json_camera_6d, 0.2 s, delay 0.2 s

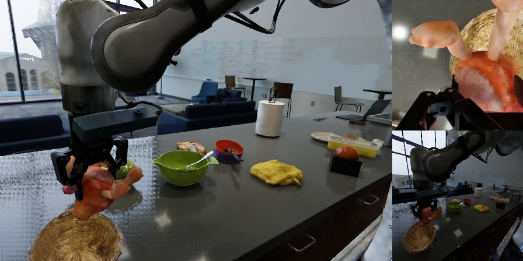R -204 121 484, -6 95 30, -66 19 -73, 67. Camera 439, 5 -96 -28
{"arm": {"position": [-0.204, 0.121, 0.484], "rotation": [0.751, 0.241, -0.614, -0.657, 0.192, -0.729], "gripper": 0.067}}

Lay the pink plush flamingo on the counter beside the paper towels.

{"arm": {"position": [-0.201, 0.114, 0.477], "rotation": [0.769, 0.207, -0.605, -0.638, 0.184, -0.748], "gripper": 0.027}}
